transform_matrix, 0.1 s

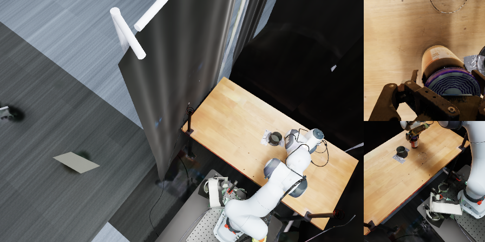R 666 -37 80, 0 0 -100, 1 100 0, 85. Camera -253 241 1870, 28 25 -93, 66 -75 0
matrix: -1.000 0.005 0.000 0.666 0.005 1.000 0.001 -0.037 0.000 0.001 -1.000 0.080; gripper: 0.085

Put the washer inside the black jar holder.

matrix: -1.000 0.007 0.000 0.665 0.007 1.000 0.000 -0.036 0.000 0.000 -1.000 0.085
